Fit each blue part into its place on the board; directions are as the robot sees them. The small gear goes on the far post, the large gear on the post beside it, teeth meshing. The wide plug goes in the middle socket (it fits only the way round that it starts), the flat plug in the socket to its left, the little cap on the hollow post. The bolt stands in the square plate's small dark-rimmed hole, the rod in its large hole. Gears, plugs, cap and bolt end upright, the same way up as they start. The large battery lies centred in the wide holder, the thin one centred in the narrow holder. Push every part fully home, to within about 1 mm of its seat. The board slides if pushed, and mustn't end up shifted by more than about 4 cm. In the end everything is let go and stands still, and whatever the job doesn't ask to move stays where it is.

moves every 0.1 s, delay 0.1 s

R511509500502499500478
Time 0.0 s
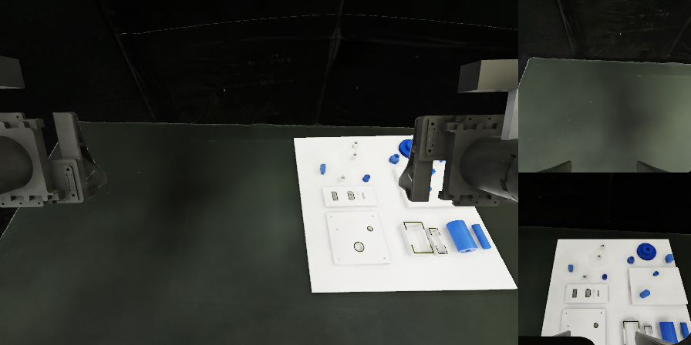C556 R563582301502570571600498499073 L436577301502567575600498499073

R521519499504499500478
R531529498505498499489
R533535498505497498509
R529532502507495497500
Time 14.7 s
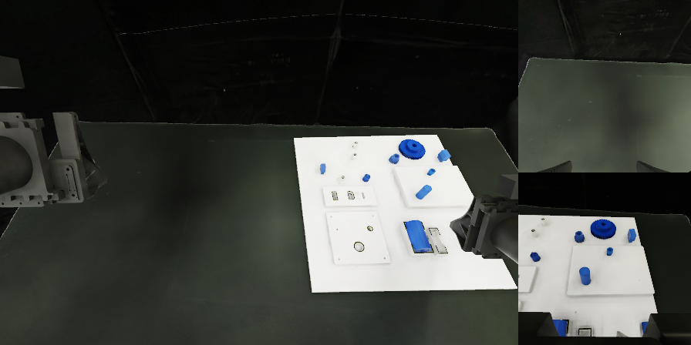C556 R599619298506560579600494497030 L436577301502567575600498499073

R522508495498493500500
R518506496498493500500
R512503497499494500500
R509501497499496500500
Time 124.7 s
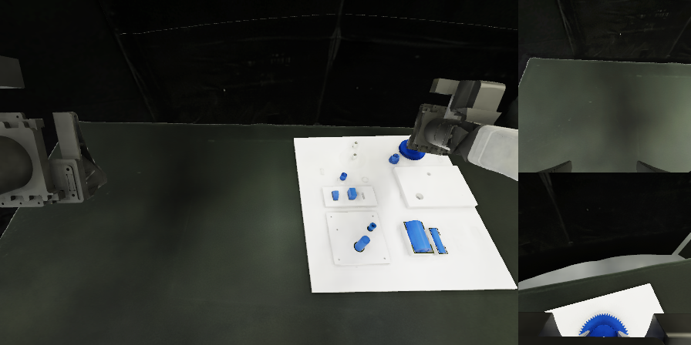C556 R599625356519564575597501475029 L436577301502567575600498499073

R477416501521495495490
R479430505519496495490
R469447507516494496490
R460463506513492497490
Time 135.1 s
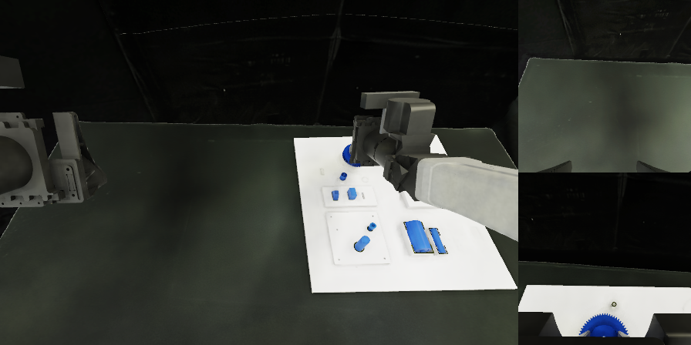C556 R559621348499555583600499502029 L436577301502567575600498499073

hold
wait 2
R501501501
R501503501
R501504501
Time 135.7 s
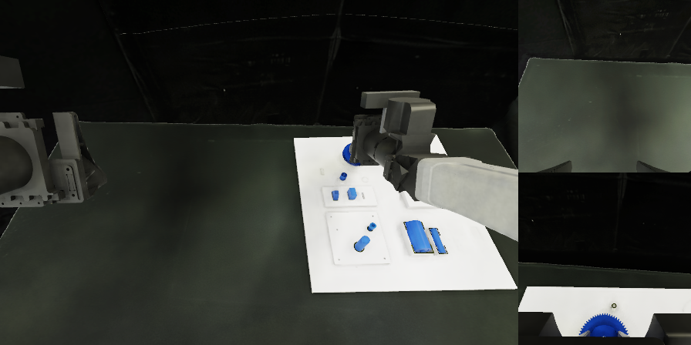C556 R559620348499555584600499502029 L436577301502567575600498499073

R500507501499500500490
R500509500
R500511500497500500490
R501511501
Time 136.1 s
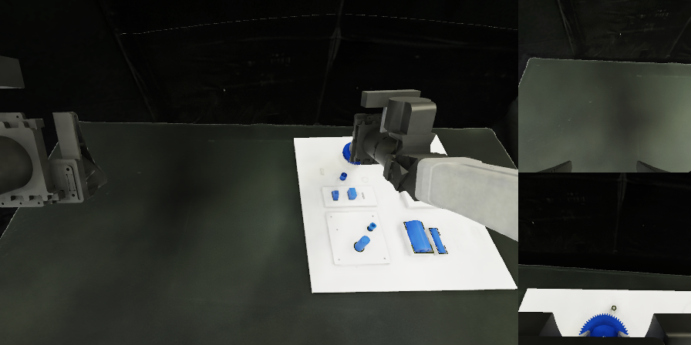C556 R559620349499554584600499502029 L436577301502567575600498499073

R500512501
R500512502
R500512503
R500512503
R500513504
R500514503497500500490
R500516503496500500490
R500518502496500500490
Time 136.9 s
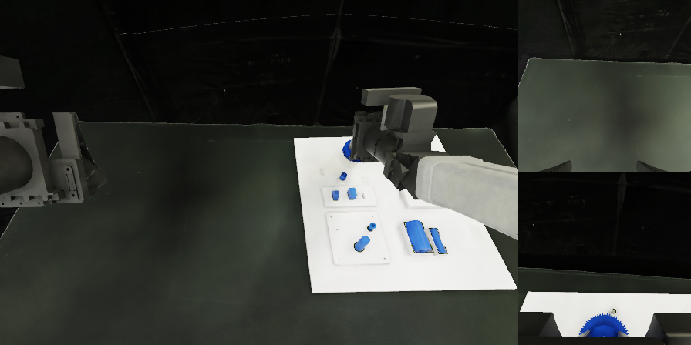C556 R559619349499553585600499502029 L436577301502567575600498499073

R500519501496500500490
R500519500495500500490
R500519500495500500490
R500519500496500500490
R500519500496500500490
R500519500496500500490
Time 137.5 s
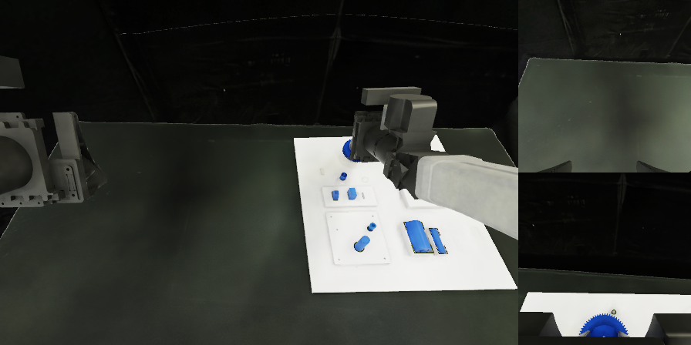C556 R559619350499553585600499502029 L436577301502567575600498499073

R500516500496500500490
R500509500
R500504500
R500504498
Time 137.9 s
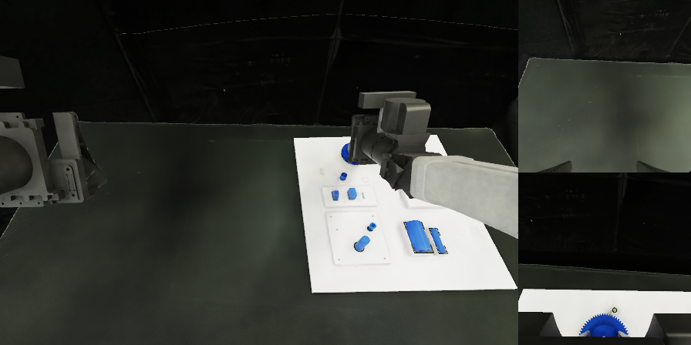C556 R559622350499555584600499502029 L436577301502567575600498499073

R500504498
R500504498
R500504498
R500504498
R500504497
R500504497
R500504497
R500504497
R501497498500500500490
R500489500502500500490
R500490500
R500490500
R501490500
R500490500
R500490500
R500490500
R501491497
R502491494501501500490
R503491492
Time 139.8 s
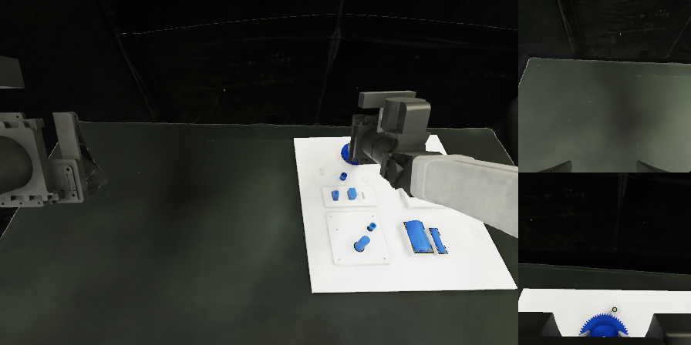C556 R559622349499556583600499502029 L436577301502567575600498499073

R503491493
R502491496
R502491500503501500490
R502491502503501500490
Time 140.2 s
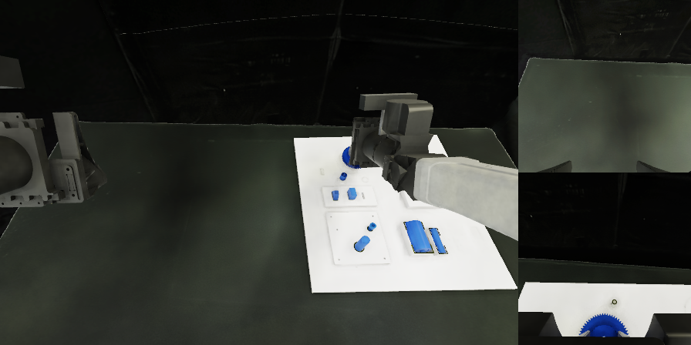C556 R559622347499557582600499501029 L436577301502567575600498499073

R502490502504501500490
R502489503504501500490
R502490503504500500490
R502492503504500500490
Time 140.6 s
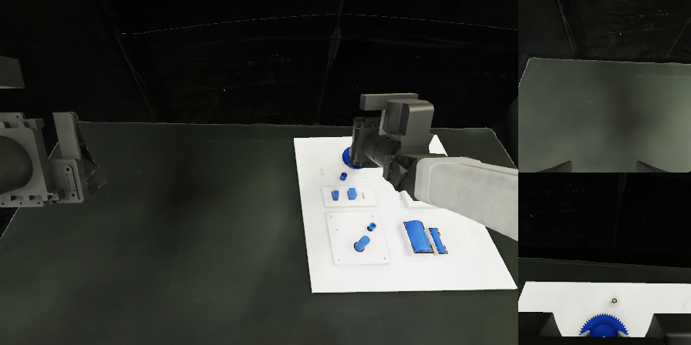C556 R559622347499557582600499501029 L436577301502567575600498499073

R502495503
R502498502
R501498502
R500499502
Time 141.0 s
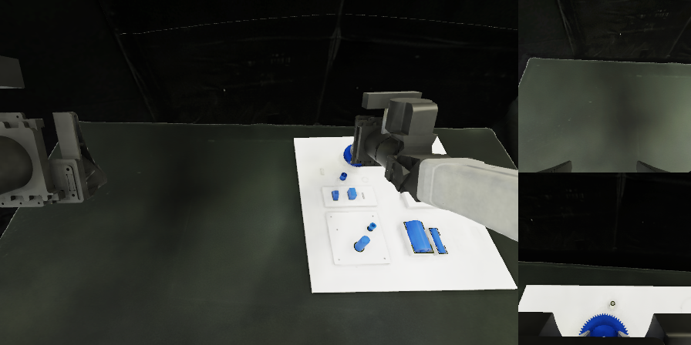C556 R560620347500555584600499501029 L436577301502567575600498499073

hold
hold
hold
hold
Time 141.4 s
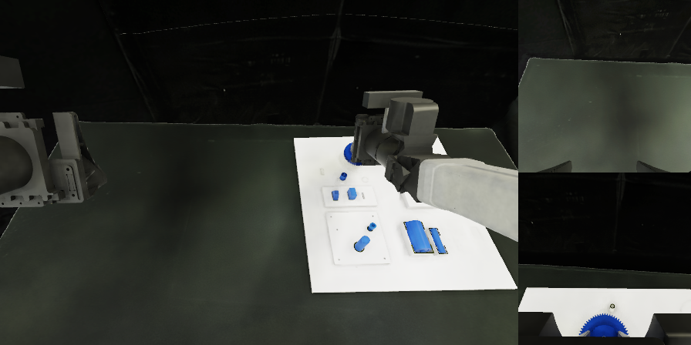C556 R560620348500554584600499501029 L436577301502567575600498499073

hold
R500503500
R500505500498500500490
R500507500
R500508500
R500510501
R500511501497500500490
R500511502
R500512502
R500512503
R500512504
R500512504
R500512505
R500511506
R500510507
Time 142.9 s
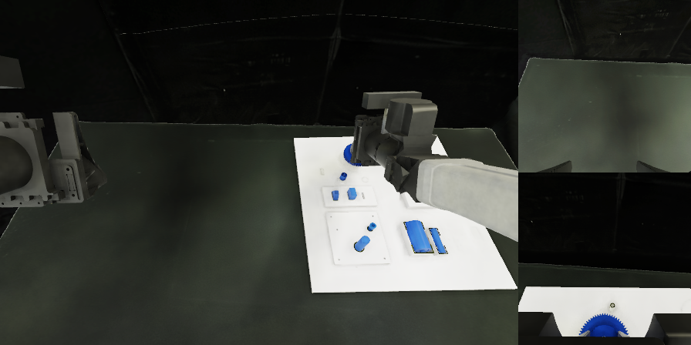C556 R560620348500554584600499501029 L436577301502567575600498499073

R500510506
R500511504
R500511504
R500511504
R500511504
R500511504
R500511504
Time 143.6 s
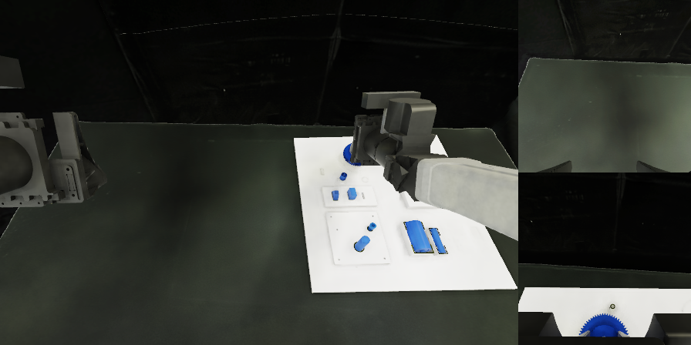C556 R560621348500555584600499501029 L436577301502567575600498499073

R500509503
R501504502
R500504500
R500503499
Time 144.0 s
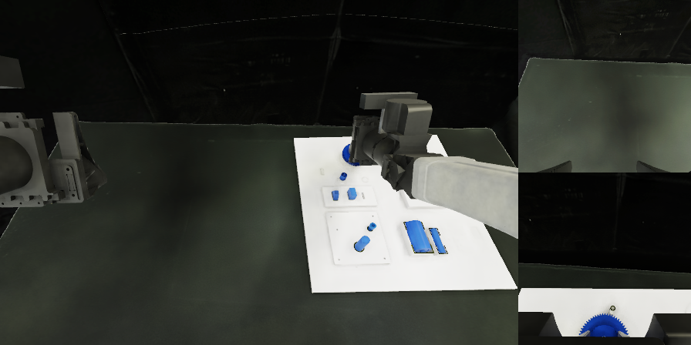C556 R560623350500555583600499501029 L436577301502567575600498499073

R500503498
R500502498
R499502498
R499502498
R499502498
R500502498
R500502498
R500502498
R500502498
R500502498
R500507498497500500490
R500512497495500499490
R501517496492501499490
R501520494491501499490
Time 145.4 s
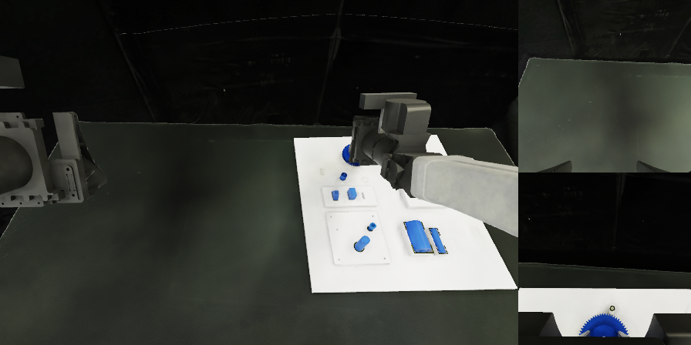C556 R560624350500557582600499501029 L436577301502567575600498499073

R501519492491501499490
R501515492492500499490
R501513491491500499490
R501512491491500499490
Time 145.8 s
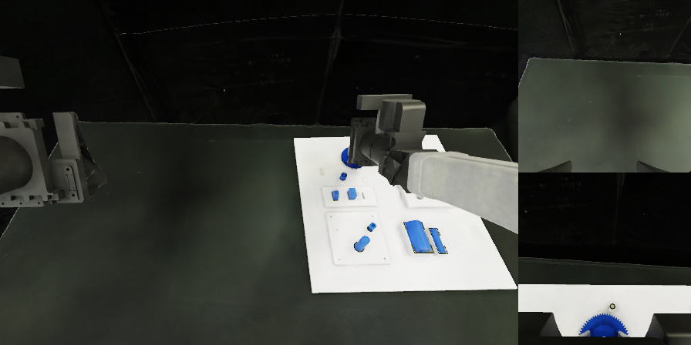C556 R560626350500560580600499501029 L436577301502567575600498499073

R500513491490501499490
R500508496493501499490
R500504502496501499490
R500503501
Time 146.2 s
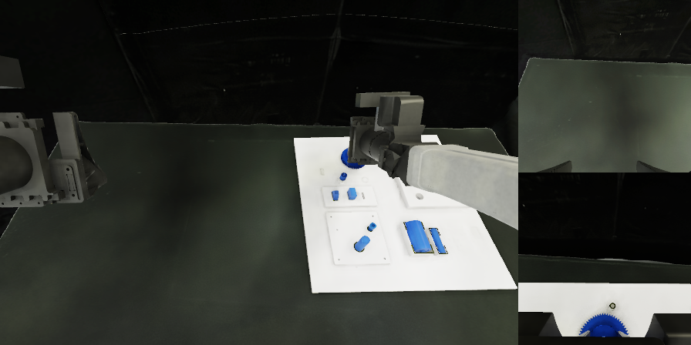C556 R560627350500563577600499501029 L436577301502567575600498499073

hold
hold
hold
hold
hold
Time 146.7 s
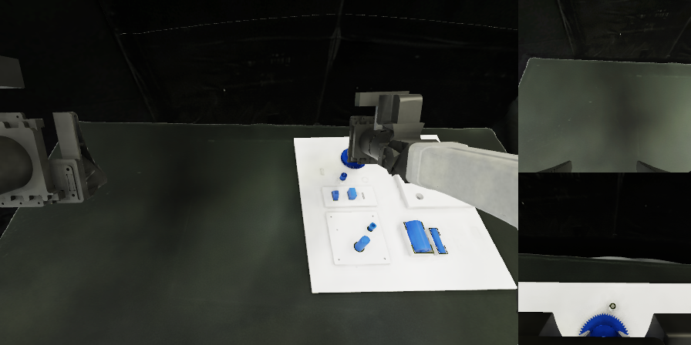C556 R560627350500564577600499501029 L436577301502567575600498499073

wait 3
R501501500
R502502500
R502502500
R501502500
hold
R501501500500500500515
R502501500500500500515
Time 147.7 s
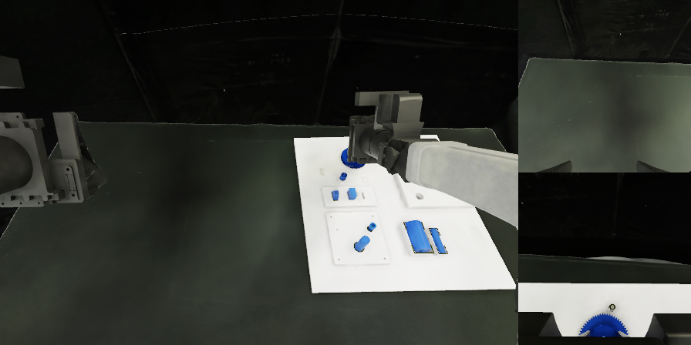C556 R560627351500564577600499501029 L436577301502567575600498499073

R501501500500500500515
R498498500
R498496500
R499496500
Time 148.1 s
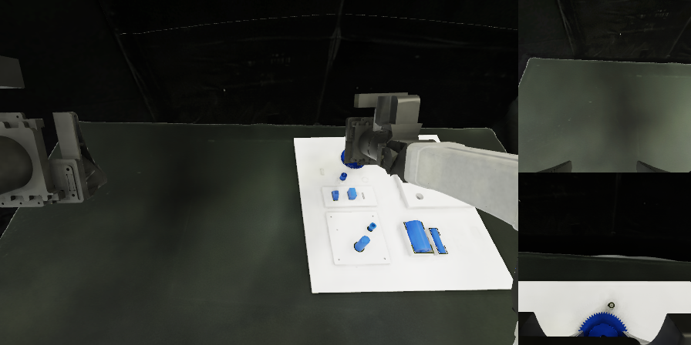C556 R560628350501565576600498500044 L436577301502567575600498499073

R499496500
R498497500
R498486501503499501500
R498475503505499501500
R498463504508499501500
R498450505511499501500
R504437505514500501500
R509431503516501501500
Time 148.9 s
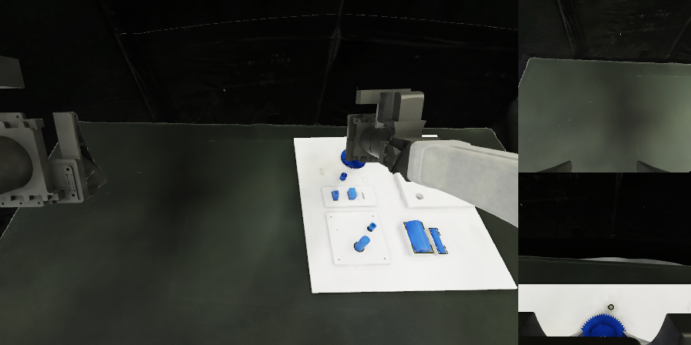C556 R560624351501563578600498500044 L436577301502567575600498499073

R522454499511504501500
R534480496506506501500
R539501494502507501500
R538513492499507501486
